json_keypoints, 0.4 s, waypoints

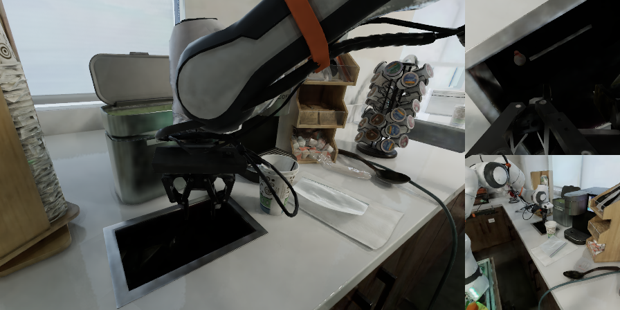R 604 327 34, -1 0 -100, 52 85 -1, 50. Camera 265 497 340, 74 -53 -41, -57 -82 5
{"arm": {"points": [605.0, 327.5, 154.4, 585.5, 297.1, 34.7, 621.8, 357.1, 34.1]}}

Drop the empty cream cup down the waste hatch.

{"arm": {"points": [569.1, 326.6, 268.6, 549.9, 296.5, 148.8, 586.4, 356.1, 148.4]}}
